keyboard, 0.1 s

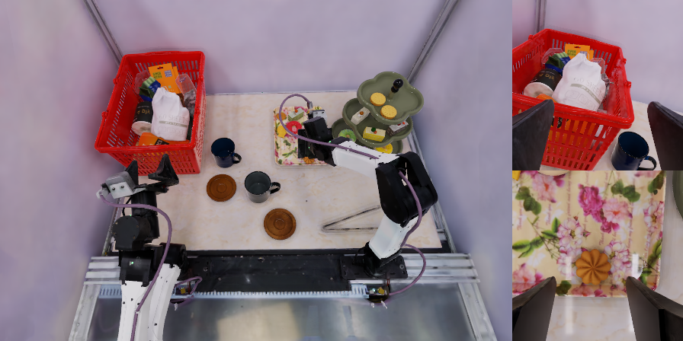R 170 874 576, -2 72 70, 100 0 2, 65. L -298 608 375, -15 -31 94, 97 -25 8, 86. Camera 954, -3 87 49, 100 4 0

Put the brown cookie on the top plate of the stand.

R> a1 f12 w3 q1
